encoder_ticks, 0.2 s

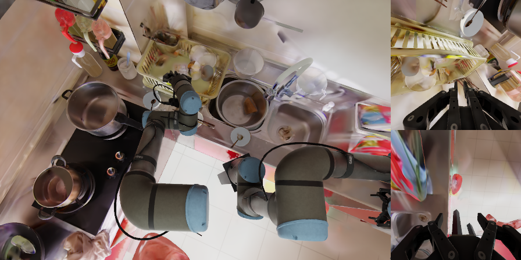R joints -205 -93 -100 -80 90 15, -331 -618 224, 0 4 -100, -76 65 3, 88. L joints -114 -97 -121 -1 108 190, 547 -71 260, 79 1 -61, 25 91 34, 18. Camera 27 32 1171, 24 -10 -97, -38 -92 0
-285,989,911,1136,3072,2222,88,747,939,676,2036,3281,4208,18

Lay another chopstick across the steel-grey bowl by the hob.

-285,989,911,1136,3072,2222,88,742,853,722,2174,3363,4020,19
